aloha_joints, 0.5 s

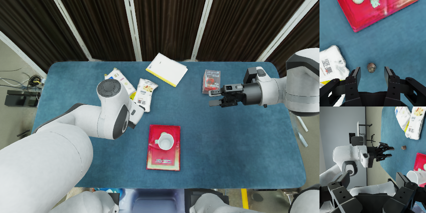R joints 2 -2 -29 -136 58 82 -95, 407 -202 329, -5 97 -25, 1 -25 -97, 85. L joints 35 -9 -55 -156 -15 149 65, 381 129 128, 0 0 -100, -89 46 0, 45. Camera 154 -26 902, 36 1 -93, 2 -100 -1
[0.605, -0.164, -0.965, -2.716, -0.257, 2.606, 1.133, 0.52, 0.038, -0.031, -0.500, -2.377, 1.016, 1.423, -1.665, 1.00]

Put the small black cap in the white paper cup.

[0.759, 0.083, -0.944, -2.687, 0.170, 2.731, 0.928, 0.52, 0.038, -0.031, -0.500, -2.377, 1.016, 1.423, -1.665, 0.99]
